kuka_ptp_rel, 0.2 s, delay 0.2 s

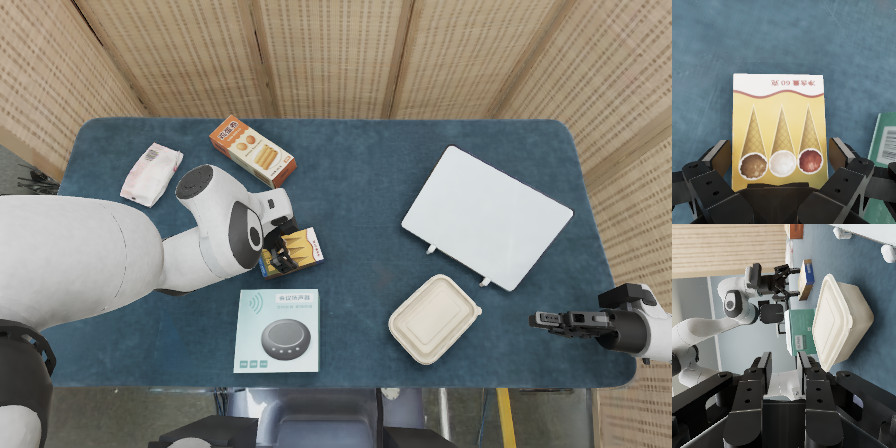R joints 58 -72 -114 -123 -1 94 -71, 328 -416 148, 9 99 -10, -7 -9 -99, 24. L joints 13 20 -26 -139 -31 158 38, 472 95 40, -2 -34 -94, -92 -37 15, 85. Camera 225 -23 839, 37 1 -93, 6 -100 1

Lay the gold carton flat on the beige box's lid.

R: PTP_REL {A1 0.00, A2 0.00, A3 0.00, A4 0.00, A5 -0.08, A6 0.00, A7 0.00}
R: GRIP(24.0)
L: PTP_REL {A1 0.05, A2 -0.04, A3 -0.31, A4 -0.31, A5 -0.25, A6 0.73, A7 0.26}
